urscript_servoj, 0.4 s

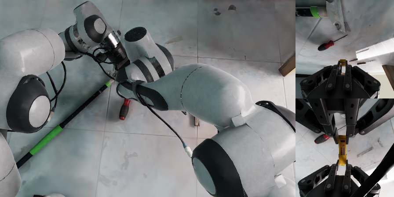R joints 17 21 14 -116 -11 122 -14, 470 -41 109, -14 -18 -97, 79 -61 0, 27. L joints 0 35 -14 -99 -34 107 -46, 525 31 119, -44 -56 -70, 79 -62 0, 22. Camera 75 -49 1090, 36 3 -93, 8 -100 0
servoj([0.3037, 0.3627, 0.2484, -2.0165, -0.1914, 2.1293, -0.2527]) # right
rq_move(177) # right
servoj([0.0014, 0.6167, -0.2469, -1.7277, -0.5953, 1.8708, -0.8109]) # left
rq_move(192) # left

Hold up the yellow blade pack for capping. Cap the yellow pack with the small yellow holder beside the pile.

servoj([0.2950, 0.3308, 0.2533, -2.0511, -0.1776, 2.1810, -0.2631]) # right
rq_move(254) # right
servoj([-0.0023, 0.6220, -0.2497, -1.7257, -0.5931, 1.8681, -0.8189]) # left
rq_move(114) # left
